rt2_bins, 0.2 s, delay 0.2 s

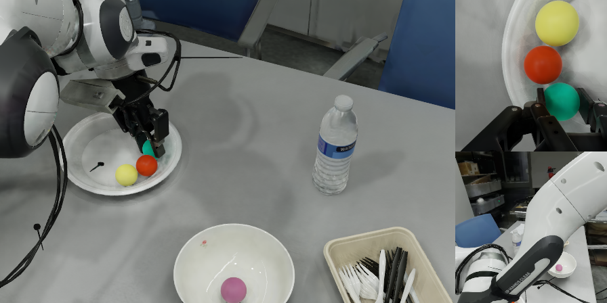R 661 255 27, -1 -31 -95, 1 95 -31, 39. Camera 105 -353 835, 56 43 -71, 61 -79 0

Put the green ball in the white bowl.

0 128 133 143 128 128 128 146
